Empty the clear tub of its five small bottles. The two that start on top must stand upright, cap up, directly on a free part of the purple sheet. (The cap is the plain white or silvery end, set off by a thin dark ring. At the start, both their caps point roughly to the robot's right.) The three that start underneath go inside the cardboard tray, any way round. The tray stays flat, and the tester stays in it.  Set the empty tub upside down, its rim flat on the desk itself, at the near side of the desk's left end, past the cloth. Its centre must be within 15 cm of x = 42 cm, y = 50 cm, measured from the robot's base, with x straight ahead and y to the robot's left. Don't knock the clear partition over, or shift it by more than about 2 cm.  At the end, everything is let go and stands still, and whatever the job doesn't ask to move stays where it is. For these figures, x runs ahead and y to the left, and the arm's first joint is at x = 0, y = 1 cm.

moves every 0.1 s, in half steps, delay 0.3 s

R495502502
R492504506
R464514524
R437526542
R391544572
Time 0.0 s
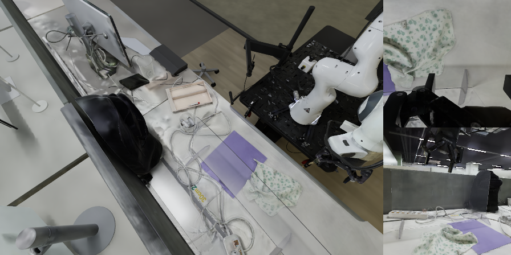C563 R633673289508597479566479428088e684573403

R356558592
R329570610499498502460
R320576618501498504460
R316578619501498504460
R316580619501496504460
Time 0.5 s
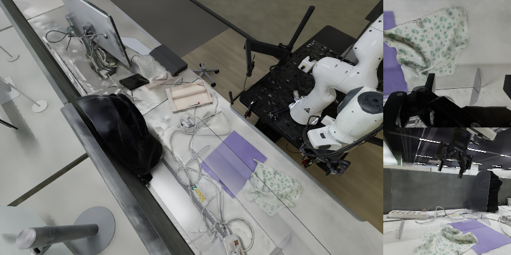C563 R619678299509597478565478428087e681573402

R316578617501496503471
R312574615503496503481
R312560617503496503491
R316552619
R322536625501494503500
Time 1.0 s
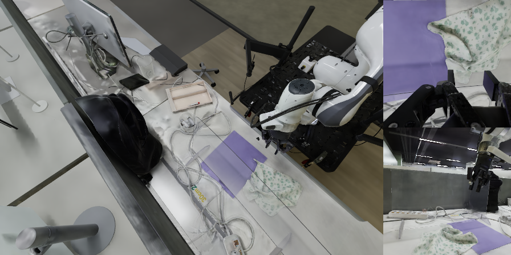C563 R587692323509597477565477427039e669572395

R331522630499490502500
R336516634501472504500
R337514635502454507500
R329528627504424512500
R321542620507402517500
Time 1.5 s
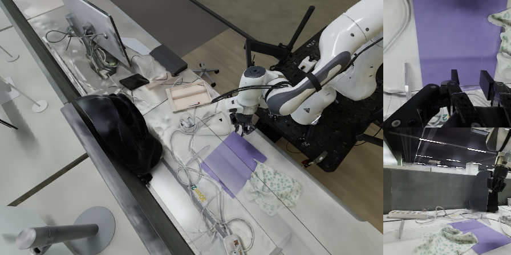C563 R556701349506598480568481429035e651575387

R311562613507384522500
R304576608509374522500
R310584591511368525500
R317588579511366525500
R343580552508376526500
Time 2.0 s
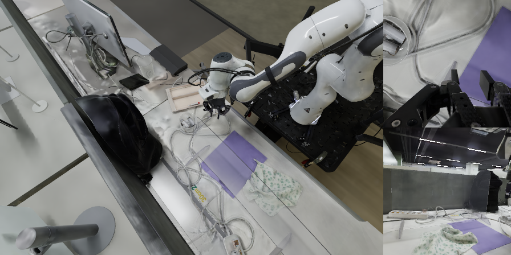C563 R527706374502599487596494471035e631584383

R366572532508384526500
R403552511507410522500
R432534500507432517500
R455516495504460512500
R468502495501476509500
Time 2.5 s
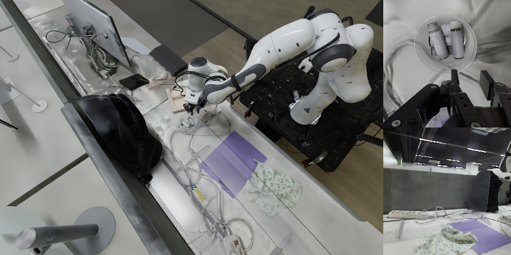C563 R502720387496600492588508546035e611599385

R477496500500488506500
R479496506501492504500
R483498507501494504500
R484498505
R486500504
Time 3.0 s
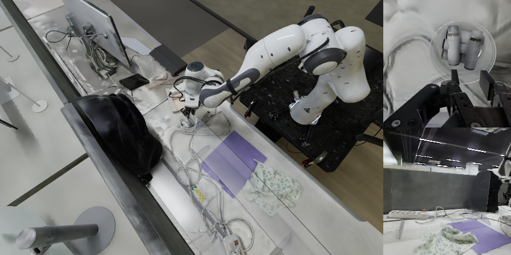C563 R497724386493599492576511564035e607604386

R490502503
R495502502
hold
hold
hold
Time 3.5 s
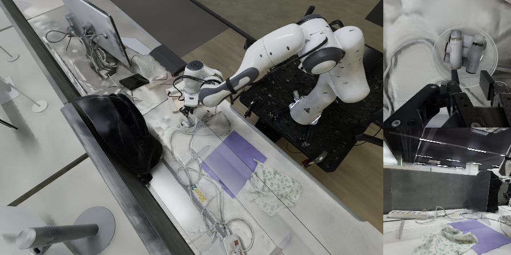C563 R495723387491599492574512566035e607604387

hold
R496500499499500497500
R490500499495498496500
R473508497484494490500
R460516495474490483500
R460538495469490481500
R460558495466492482500
R472582490473494486500
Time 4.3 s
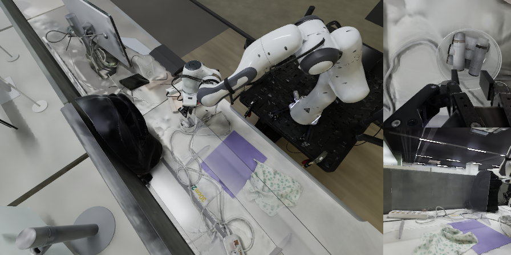C563 R493724386492599490573513567035e605607388

R482596483480496489500
R491592478487498494500
R495582473491498495500e474568514
R494558475492498497500e483550513
R491540484
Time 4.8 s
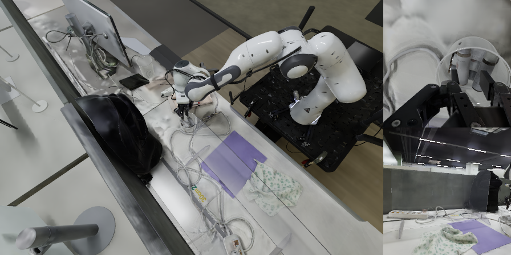C563 R488736389501597477571516568035e597621396

R493526496
R495520496
R498522495
R500526494
R502524494500500500494
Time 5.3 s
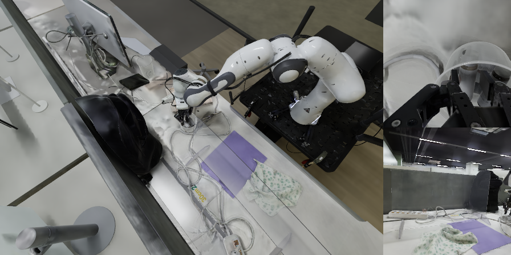C563 R488746387502596474571517568035e593629398

R503522497500500500494e497512514
R503516499e499510516
R502510501
R502508501501502498471
R504510501501504498471
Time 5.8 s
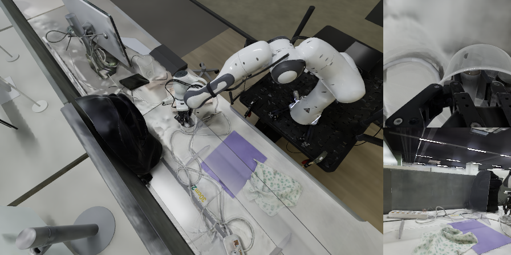C563 R488749386502596473570518569029e593631398

R503510499503504499474
R503510497503502499477
R503510497503502499477
R503510497501500498477
R503510497
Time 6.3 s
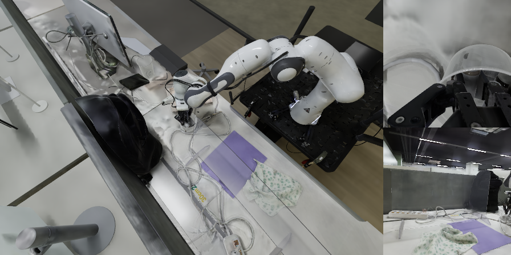C563 R488749386502596473571518568023e593631400

R503510497
R503510497
R503510497
R508504496
R513500498
R524474498
R534450499
R536410500
R534370499
R539352497
R553350495e557376511
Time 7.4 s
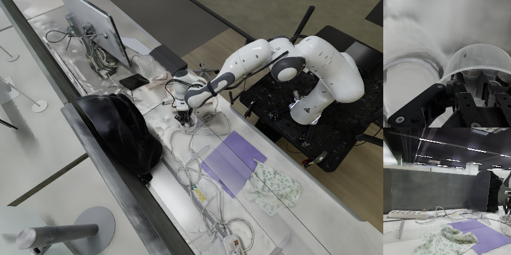C563 R488748386502596473571518568023e594630400

R586382489506502496490e573366504
R615414486510504497490
R651446478522508503490
R676466474533512514490
R697476468546516520490
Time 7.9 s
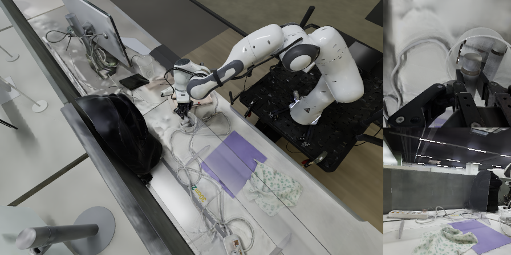C563 R489728385499597475571519568023e600616400

R712474469555520525490
R708474468557522526490
R668470477540518520490
R643468477533518520490
R603468495523516519490
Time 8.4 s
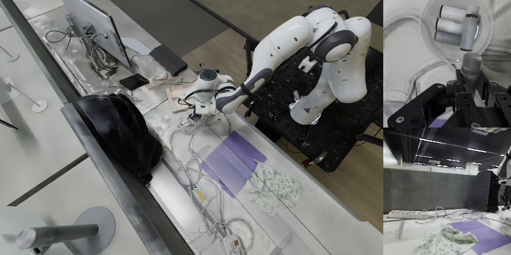C563 R510727379487599500574510567023e614596390

R596470493529518521490
R577474491523516519490
R590474472533520522490
R609474466541522527490
R627472463553526531490
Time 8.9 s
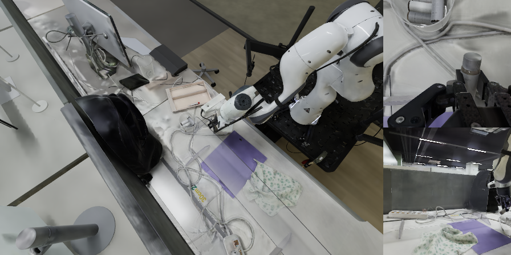C563 R530726372475594525578504563023e628587376

R635478470556528534490
R632482484557528537490
R612498513559528537490
R592516534561528538490
R562538547562528536490
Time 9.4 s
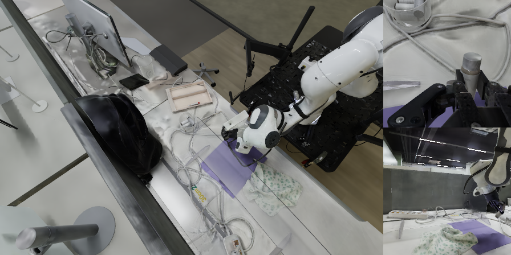C563 R549726361465577554584500555023e638587362

R538552549562528536490
R516560539555526531490
R505564527548524527490
R498554518533520520490
R496542511525516515490
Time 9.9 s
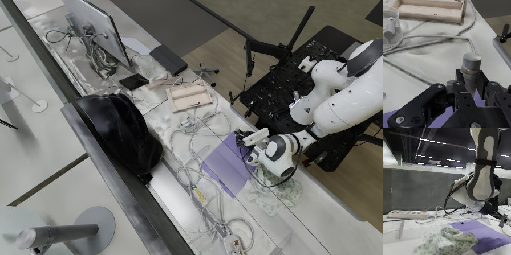C563 R565732364460545580590502544023e642598343

R497520508513514511490
R502504507508512507490
R506490508506512506490
R508494507503512503490
R510494508501512503490
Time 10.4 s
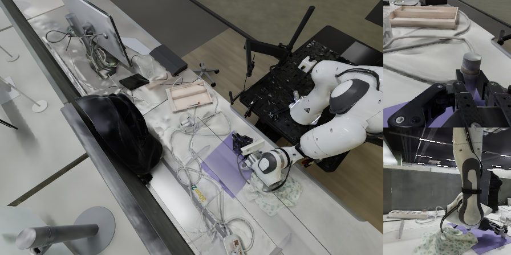C563 R564745366460527588591503541023e638618329

R510496508501512503490
R510496508499512502490
R510496508499510502490
R510496508499510502490
R510496508499510502490
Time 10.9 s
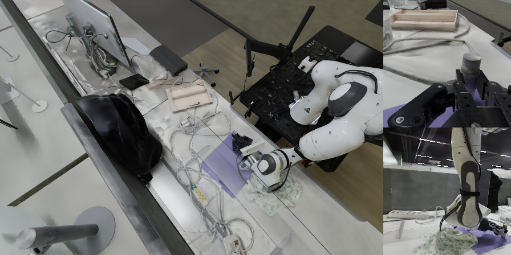C563 R564745366460524588591503540023e638620328

R510496508499510502490
R510496508499510502490
R510496508499510502490
R510496508499510502490
R505498504499506502521
R500500500500500500521
R500500500500500500521
R501494503502502501513
R500484506
R498476506
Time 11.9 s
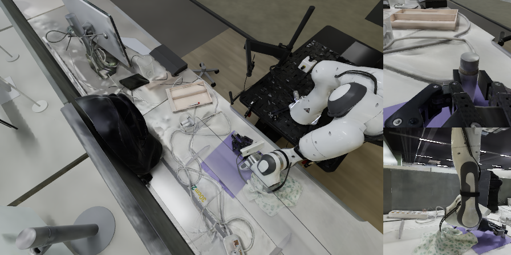C563 R564746365460525588591503541035e638621328

R497450508499504502500
R499426508497504501500
R499392508489502496500
R503362510482502490500
R503356510469500479500
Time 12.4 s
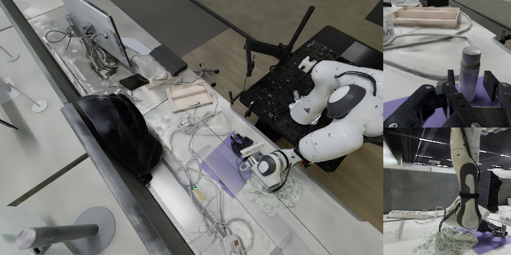C563 R564747365459525588591503542044e638620328

R504362506457500471500
R492396510447498465500
R482424515441498463500
R459452533440496460491
R441470548442496461491
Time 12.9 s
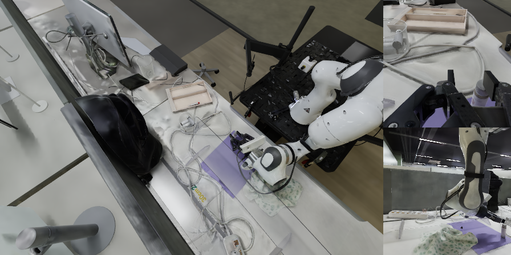C563 R559731361459538583590503544044e640604338

R428480568441494463494
R424486580441496463500
R428488592441496463500
R431486595441496463500
R425484589440494465500
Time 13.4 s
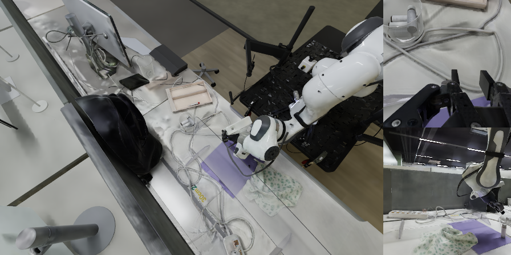C563 R545725364467572561588500547034e636589359

R416482579441494467500
R396482564443492470500
R377486549444490472500
R363496535452492473500
R355504522460492476500
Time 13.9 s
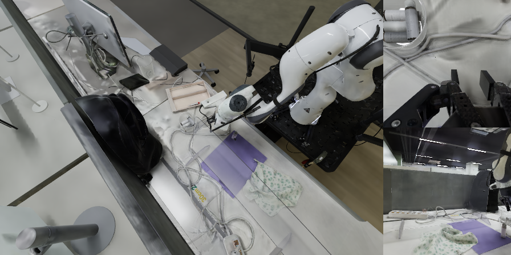C563 R529725382486594530587498549035e626588377

R364508502470494481500
R375510489477496486500
R408508479485496488500
R436504476488496492500
R465498479492498493500
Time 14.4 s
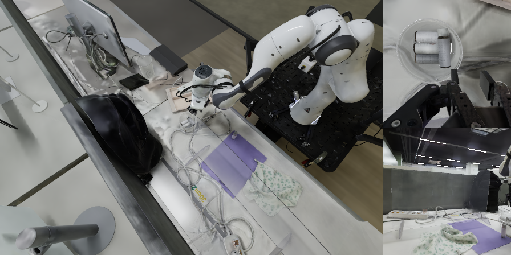C563 R506724391496600506585500552035e612598389

R484492484492498493500
R497486490492498493500
R503484492492500493500
R506484494491500495500
R508486494491500495500
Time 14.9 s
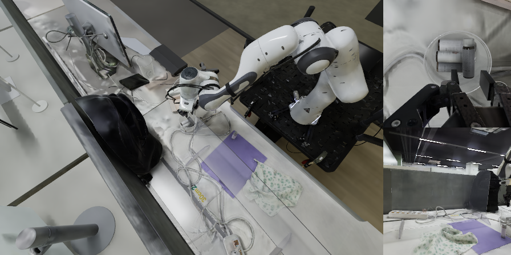C563 R495726388498600504585500553035e604608389

R508488496493498496500
R507490498
R504492499
R504496499
R504498499
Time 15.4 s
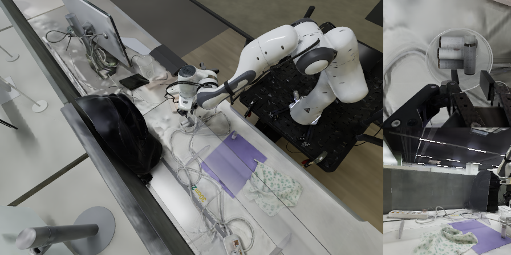C563 R495725388500600500585500553035e603609390

R504498499
R504498499
R504498499
R504498499
R504498499
R504498499
R504498499
R504500499
R504500499
R504500499
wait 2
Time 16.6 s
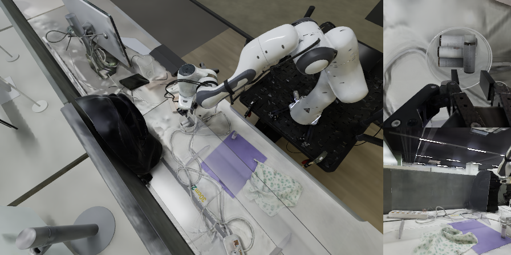C563 R495724387500600500584500554035e603608390

hold
hold
hold
R499502504499500497500
R498502506497500497500
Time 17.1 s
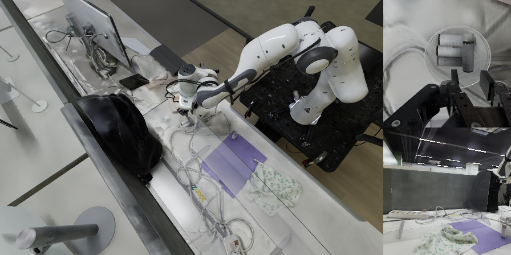C563 R496724387501600500584500554035e604608390

R500510513487496487500
R498516518479494480500
R489536520474492478500
R476558519473492480500
R470588513481494487500
R469606504487496494500
R469608498492498497500
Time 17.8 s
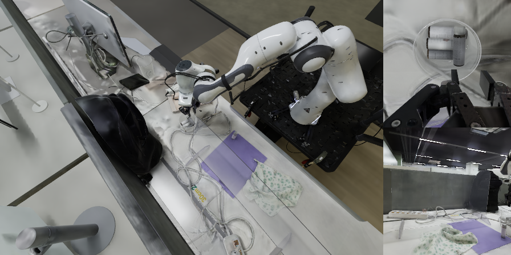C563 R500725389511599492583496556035e602610393

R470600494
R468576495
R464558500
R464546500
R460540499
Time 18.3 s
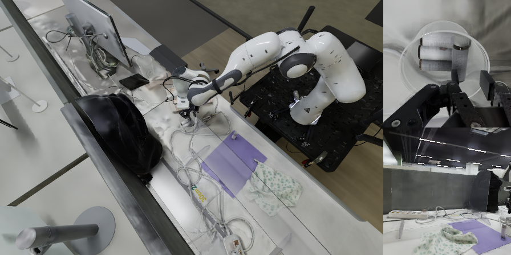C563 R500740390517598486581494558035e596622396

R456542493498500506500
R453544490498500506500
R456542491498502506493
R462538493499502504494
R469530498499502504495
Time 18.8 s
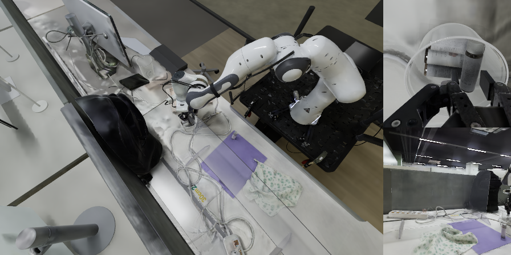C563 R498746389517597486581494559035e594627396

R473524499
R477518500501502503471
R477518500501502503471
R478518501499502502475
R481516500499502502477
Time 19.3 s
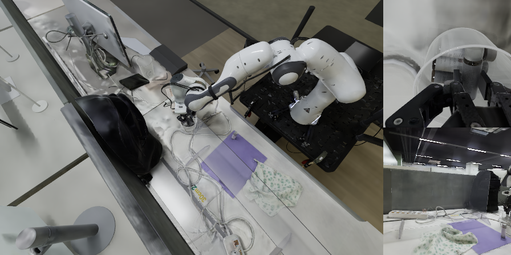C563 R496748388517598485581495559027e593631396

R487516502499502502478
R489516502499502502478
R493516502
R495516502
R497516503
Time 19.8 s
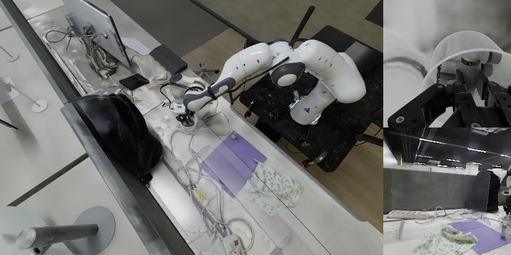C563 R494748388516598485581496559022e592633396

R497516503
R501512503
R504506501
R510482501
R515456501
R516416501
R516376501
R522354503
R527350507
R546380514
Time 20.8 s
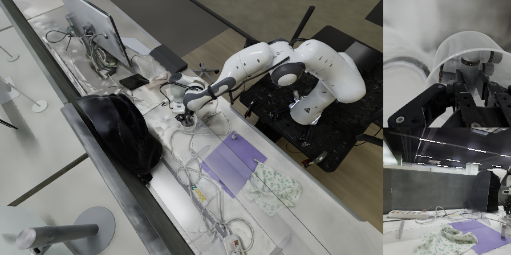C563 R493746388515598485581497559022e593631396

R563414520
R593450517506504500490
R619470511512504502490
R641478496523504514490
R660478483535504522490
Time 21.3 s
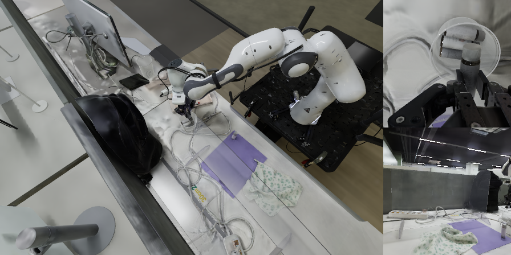C563 R495726388514598485581497559022e598618396

R670474465547504531490
R679470452554504533490
R678474438557504537490
R661474431556504540490
R643472422555504544490
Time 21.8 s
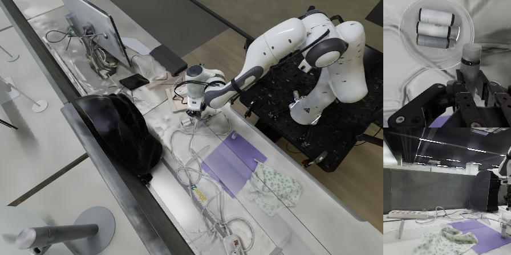C563 R511726384505600500583496556022e610601389

R627470419550504545490
R615472417548504546490
R606474418548502546490
R595480431550504545490
R582486439553504543490
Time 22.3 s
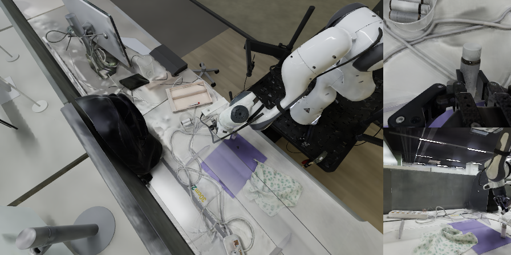C563 R535726369484590539585493552022e628588372

R556506460553504543490
R534528476555504544490
R508550490555502544490
R489566496555502542490
R477574499548500538490
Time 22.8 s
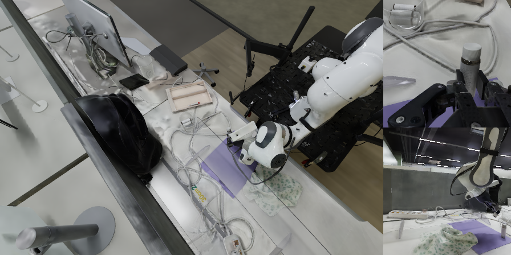C563 R553725355465566567588497548022e638591355

R472578497541498533490
R472566495528496524490
R473552493517496518490
R477532492509498511490
R480514491504498508490
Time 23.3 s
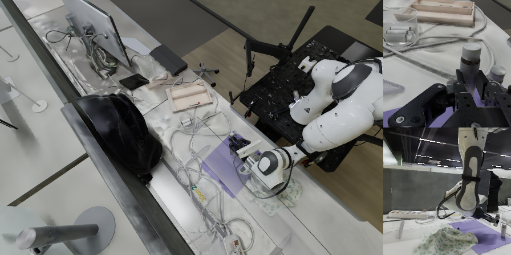C563 R556738356457535583589501546022e636610335

R484504490502498507490
R490500492
R493496496
R495496496
R497492497
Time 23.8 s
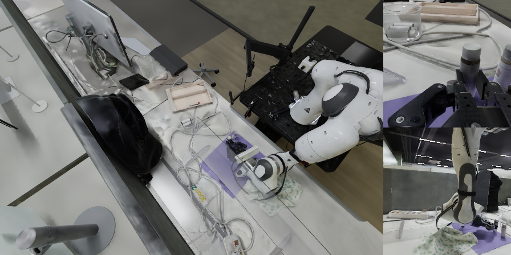C563 R554747355455528585588502547022e634622329

R497490497
R497490497
R497488497
R497490497
R496492499
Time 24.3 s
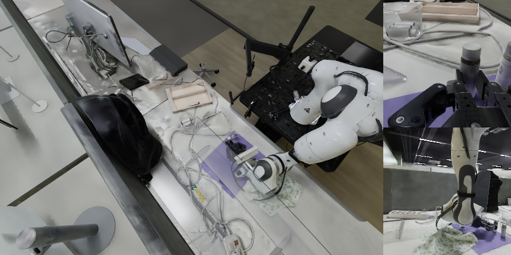C563 R553747355454527585588503547022e634624328

R497494501
R497494501
R499496502
R502496501
R502496501
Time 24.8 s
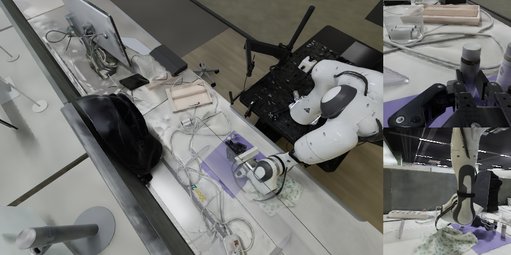C563 R553747355453526585588504547022e634624328

R504496501
R504498501
R505500504
R505500504
R503500503
